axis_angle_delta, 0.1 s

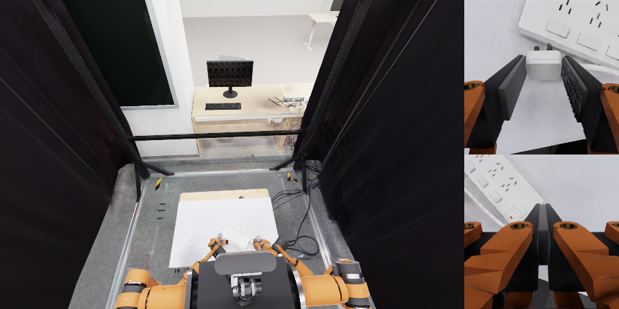R 330 -132 151, 45 16 -88, 32 -95 -1, 0. L 363 90 70, 29 -15 -95, -17 -98 10, 34. Camera -52 39 1511, 65 -3 -76, -5 -100 0

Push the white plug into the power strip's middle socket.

right position: 0.1 -0.4 -0.1; rotation: -0.93 -0.25 -0.26 0.1
left position: 1.0 -1.5 2.0; rotation: -0.29 0.54 0.79 12.0; gripper: 0.0
